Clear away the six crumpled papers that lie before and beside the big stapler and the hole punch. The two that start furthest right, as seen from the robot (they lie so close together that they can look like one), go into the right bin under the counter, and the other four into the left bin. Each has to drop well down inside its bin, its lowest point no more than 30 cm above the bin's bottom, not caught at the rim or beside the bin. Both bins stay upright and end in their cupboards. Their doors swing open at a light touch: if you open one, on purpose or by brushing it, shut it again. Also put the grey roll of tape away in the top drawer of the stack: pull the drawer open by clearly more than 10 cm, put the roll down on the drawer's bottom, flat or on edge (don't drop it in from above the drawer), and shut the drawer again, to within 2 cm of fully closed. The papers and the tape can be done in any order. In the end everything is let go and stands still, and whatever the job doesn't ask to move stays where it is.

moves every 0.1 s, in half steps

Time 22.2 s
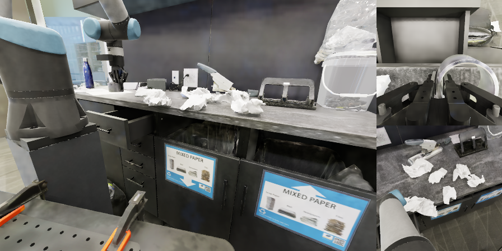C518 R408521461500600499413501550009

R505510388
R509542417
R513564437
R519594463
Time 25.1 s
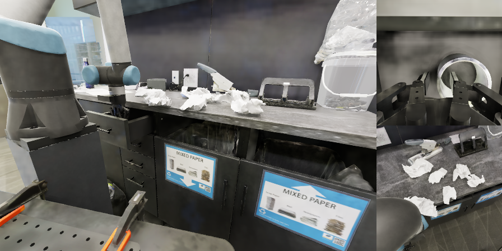C518 R413565444500600500413500550034

R500388500
R498376496
R496386495
R483414477505506496500
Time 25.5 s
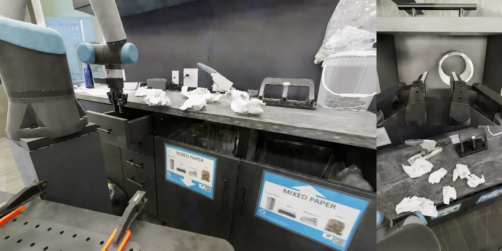C518 R412545443501600500413501550034

R474434461508510494500
R452466427513516490500
R437478408517518488500
R430492398518522487500
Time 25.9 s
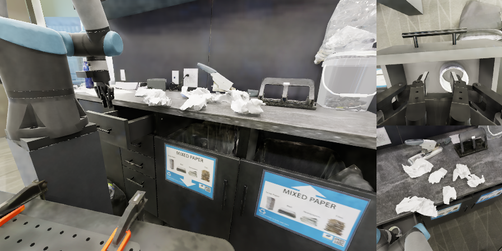C518 R403538430507599508419502559034

R435494404519520489500
R451514425516516491500
R461532443513512490500
R481562471509506491500
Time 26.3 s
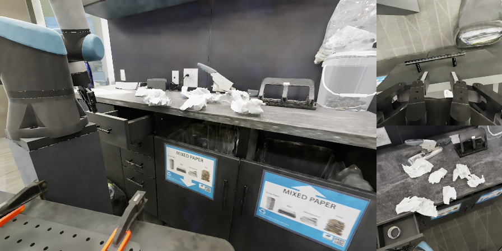C518 R395542417515598516425501566034

R488580483509504491500
R502574505510500493500
R508558514509498491500
R519530533509494491500
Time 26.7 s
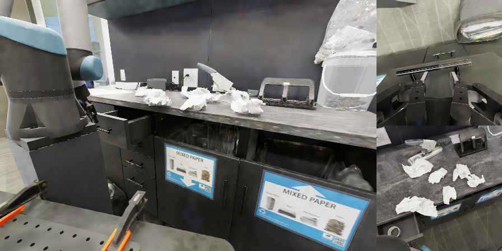C518 R395554418520596522425500566034

R524516544509492491500
R535502563515490489500
R544502573520488487500
R500500500500500500500
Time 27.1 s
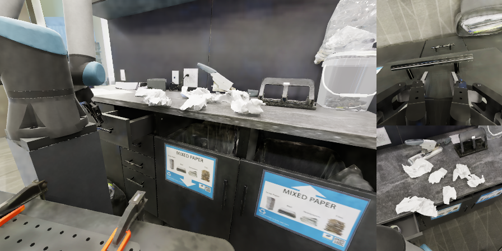C518 R398555423523594527423500564034

R500500500500500500500
R486492482
hold
R497498497
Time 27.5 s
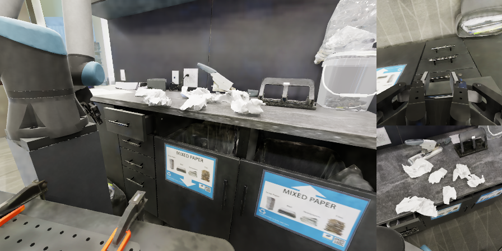C518 R397555421522594526423500564034

hold
hold
hold
R512498521508494494500
R523500540516490491500
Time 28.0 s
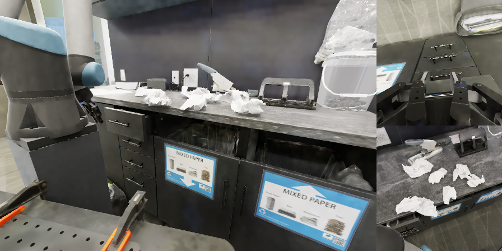C518 R398555423523593529422500563034

R540500565525482482500
R549502579530480480500
R549502579528480479500
R542502569525484482500
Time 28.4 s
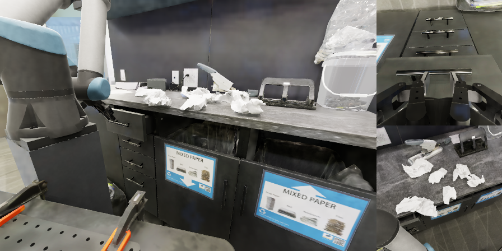C518 R406555436529583548415499553034

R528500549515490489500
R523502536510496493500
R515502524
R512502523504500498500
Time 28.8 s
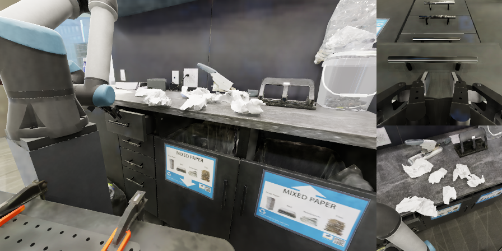C518 R410555443531578554414500550034

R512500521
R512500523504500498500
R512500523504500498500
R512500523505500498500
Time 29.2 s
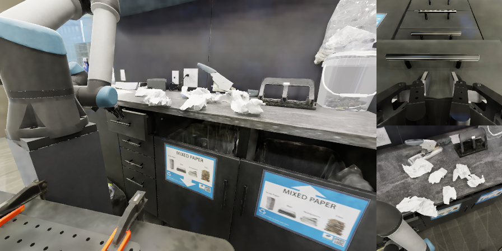C518 R412555446532577555414500550034

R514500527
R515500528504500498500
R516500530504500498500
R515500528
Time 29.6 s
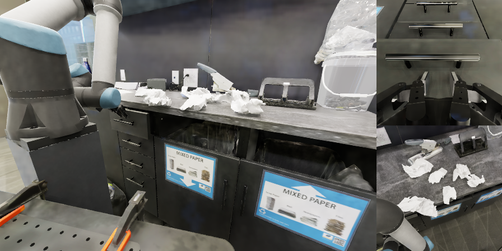C518 R415555451533575557414500550034

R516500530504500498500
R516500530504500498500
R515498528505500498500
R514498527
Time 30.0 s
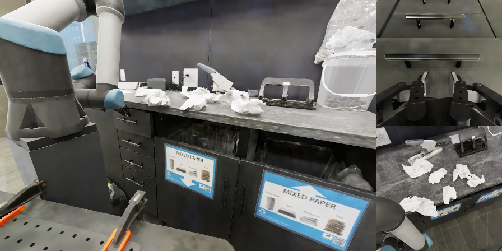C518 R418555456534574559414500550034

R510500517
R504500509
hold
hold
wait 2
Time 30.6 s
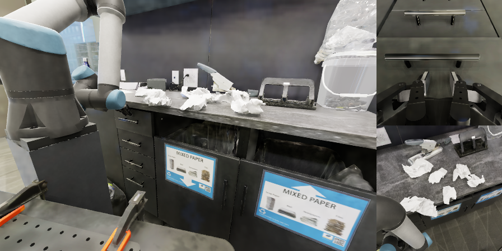C518 R418555457534573559414499550034

R492482488496498500540
R484466474491498500540
R484438459478500501540
R486424454470502502538
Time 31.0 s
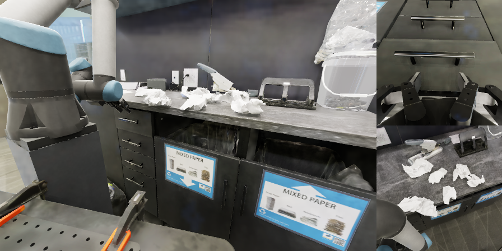C518 R416548452533578552413504550064

R503414459466506507527
R517418470466510511515
R539420480468516521500
R549420487471522528500
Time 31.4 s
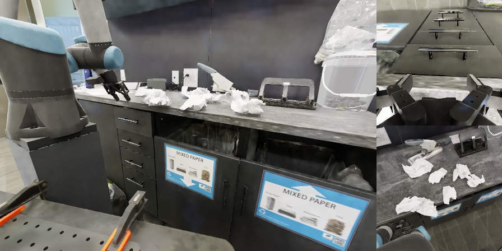C518 R419535447530589534416508553085

R561420490473530538500
R566420490472536545500
R577422490473540552500
R582426492474542555500
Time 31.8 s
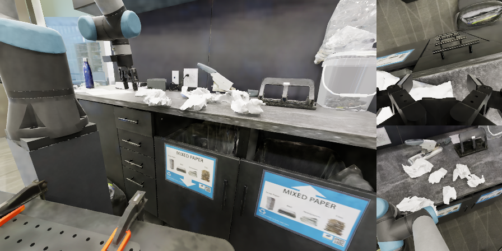C518 R433519445504599510431496572085

R588442491474548554500
R588456491472550550500
R592474489467552548500
R596480490468554550500
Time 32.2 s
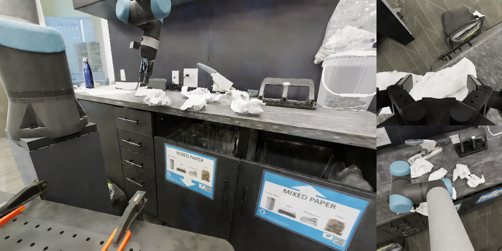C518 R449512443473596495459493591085

R599490491468554552500
R600494492470552551500
R596506490468550552500
R590514486468550550500
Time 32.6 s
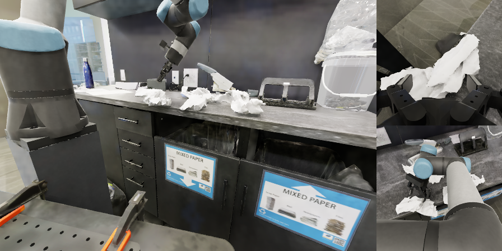C518 R467511441441580491492505600085

R587524483465550549500
R586528481464548547500
R576526483467542543500
R564522487473536536500
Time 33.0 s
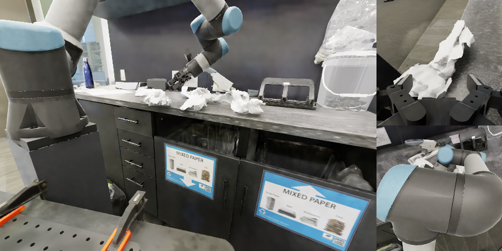C518 R482515438419558497516527595085

R546516490479526527500
R536514493485518520500
R516508497492508510500
R506504499497504503500
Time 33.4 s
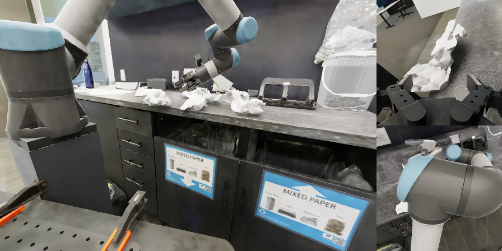C518 R488517437413549501522537590085

hold
hold
hold
hold
R483510501
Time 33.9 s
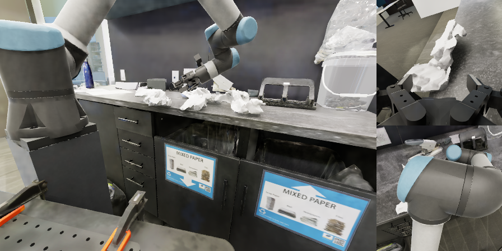C518 R488518437413549501522537590085

R466520502
R442534502
R429540503498500501500
R431538503
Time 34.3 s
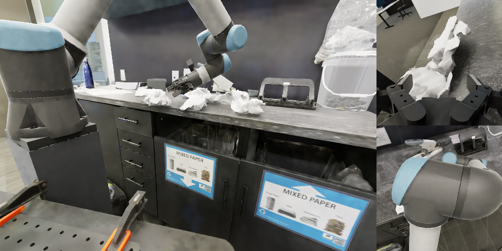C518 R478524437413549501522538590085

R442532502
R457522502
R465518500
R480508500
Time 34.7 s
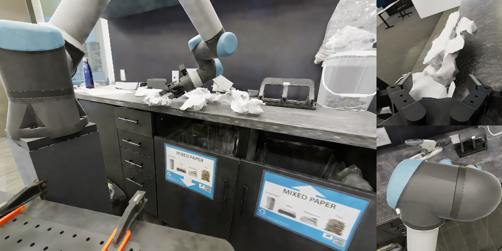C518 R470528438412548501522538590085

R491504500
hold
hold
R498498501500498500460
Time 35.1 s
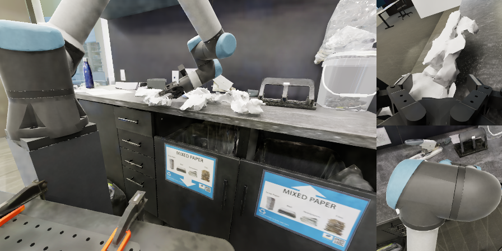C518 R469528438413548501522538590084

R498498501500498500460
R498500501500500500460
R500500500500500500460
R500500500500500500460
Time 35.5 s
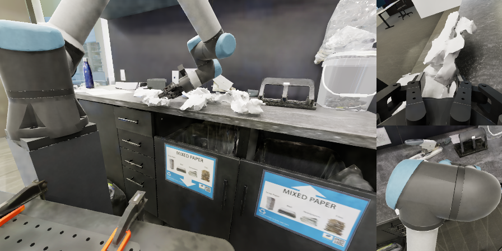C518 R469528438412548501522538590045

R500498500500500500460
R500500500500500500460
R500500500500500500460
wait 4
R500478500
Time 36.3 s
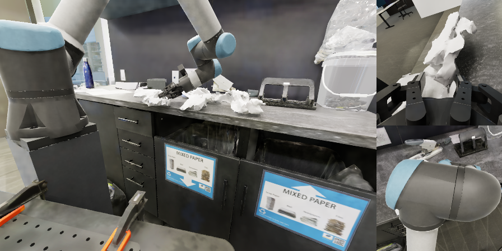C518 R469528438412548501522538590045

R499454498
R499442498
R502448499
R503470501
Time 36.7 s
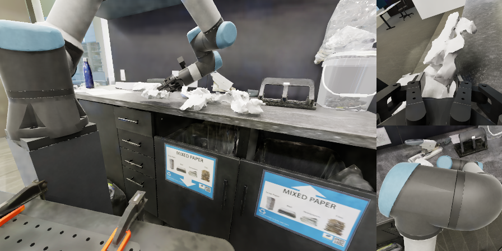C518 R469519437412548500522538590045

R503486501
hold
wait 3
R495500478506502504490
R488502455511504506490
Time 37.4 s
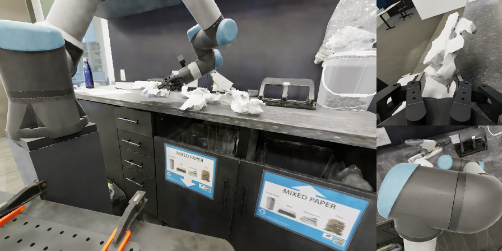C518 R469518435412547502522537590045

R480512421526508508490
R476520403536510508490
R482534405555512501490
R492542423566510495490
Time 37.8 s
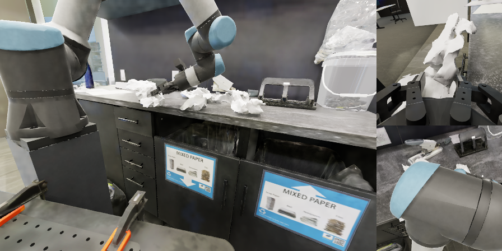C518 R465522419411542519527513596045

R501550445577510485490
R505550454581510479490
R514548463582512472490
R518548468581512470490
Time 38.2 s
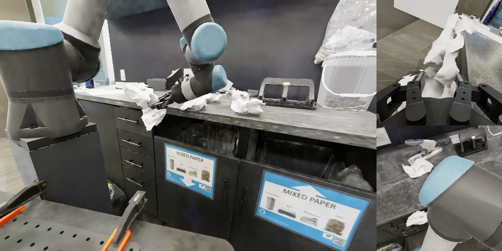C518 R467531411419538545530461587045

R524548471577512467490
R528550474577514466490
R534548478574514460490
R537548481574514456490
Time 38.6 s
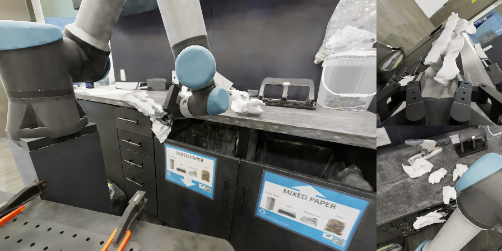C518 R473538406430529566523423559045

R542544486571514453490
R544542487568514452490
R546538490561516451490
R547536492556516449490
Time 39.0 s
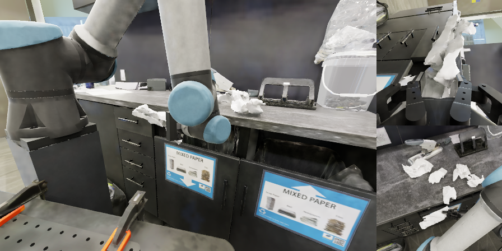C518 R481546404444517581498402519045

R546532499547518453490
R545530502540516458490
R551534510533520461490
R559540515529522463490
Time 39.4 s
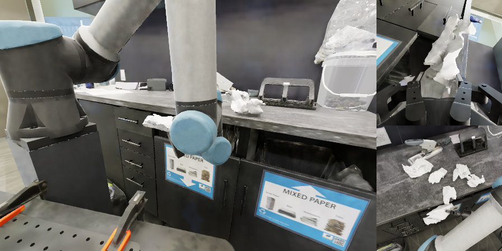C518 R492553404459507591467406493045

R570542528521524469490
R573540535517524475490
R576536551513522475490
R578532561511522471490
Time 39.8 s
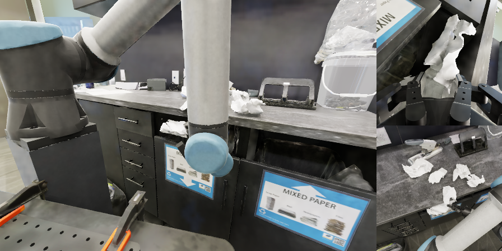C518 R506559411474503597448415489045

R572524568507516466490
R565518567505510463490
R549512559502502462490
R537510553501498464490
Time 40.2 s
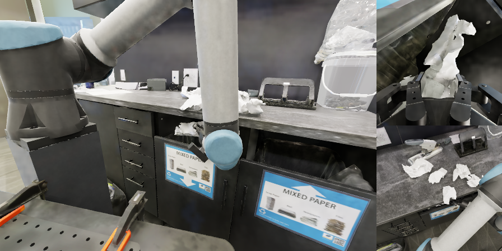C518 R517562422481506598429430490044

R523508542499498470490
R520508535500498471490
R515506528502498475490
R513504525501496478490
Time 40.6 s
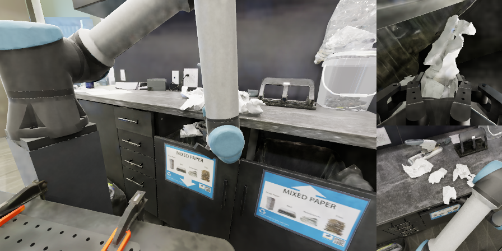C518 R521563429481509598418444489044

R505502515501498487490
R501502506
R496502502
hold
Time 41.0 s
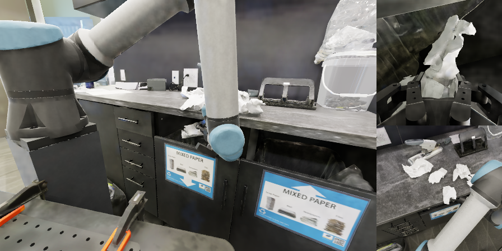C518 R522563430481510598416448488044

hold
R496502502
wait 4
R498500501500500500540
R500500500500500500540
R500500500500500500540
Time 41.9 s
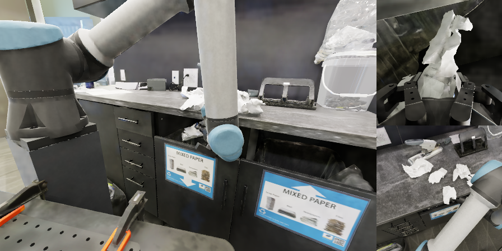C518 R522563430481510598416448488057

R500500500500500500533
R500500500500500500522
R500500500500500500510
hold
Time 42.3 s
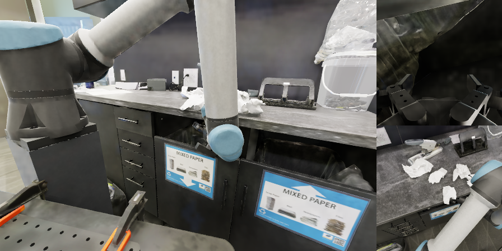C518 R522563430481510598416448488085

hold
hold
hold
hold
R489502481498496496500
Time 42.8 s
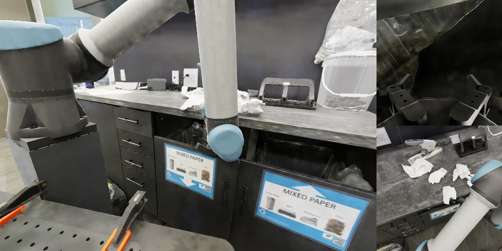C518 R522563430480510598416448488085

R476506462496492491500
R457504429489484490500
R446498410485478491500
R440480395468470506500
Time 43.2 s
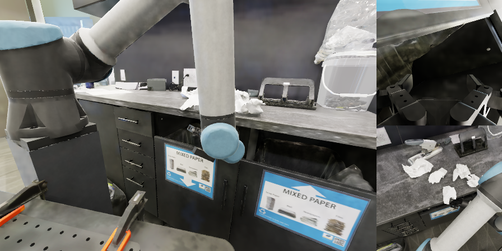C518 R513564417470518594415450483085

R443468396455468516500
R454454411438472523500
R464450424436476522500
R476440441429480517500
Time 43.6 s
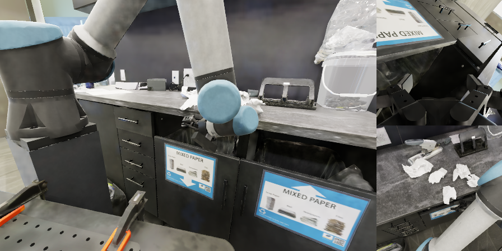C518 R505556401451544575426434490085

R483436448426480511500
R492430462424484501500
R499428468426486496500
R508422479428488486500
